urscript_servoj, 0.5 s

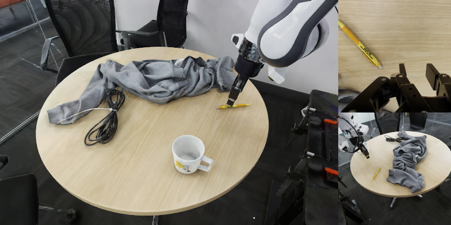R joints 12 14 -10 -149 29 169 -24, 461 -3 117, 13 7 -99, 4 100 7, 36. Camera 410 588 604, 31 -63 -71, -90 -44 0
servoj([0.2140, 0.2363, -0.1660, -2.6037, 0.5141, 2.9570, -0.4146])
rq_move(151)

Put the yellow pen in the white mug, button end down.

servoj([-0.1415, 0.1881, 0.0587, -2.6720, 0.8547, 2.9937, -1.1193])
rq_move(150)
